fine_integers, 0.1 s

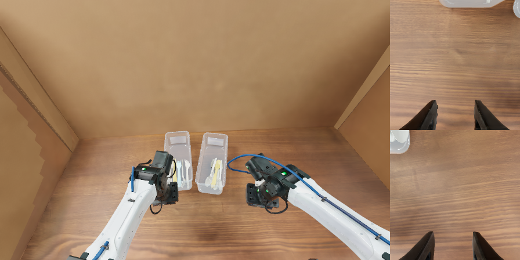R 241 -130 166, 21 8 -97, -17 -98 -12, 32. L 263 188 169, 21 -4 -98, 4 -100 6, 31. Camera -53 73 843, 71 0 -71, -3 -100 -4
24065,-12979,16605,-30092,2755,-3113,3157,26337,18779,16946,30737,772,3219,3086

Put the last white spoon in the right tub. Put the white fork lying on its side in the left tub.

23465,-13191,16894,-29899,2789,-3075,3147,25897,19091,17302,30617,1021,3487,3196
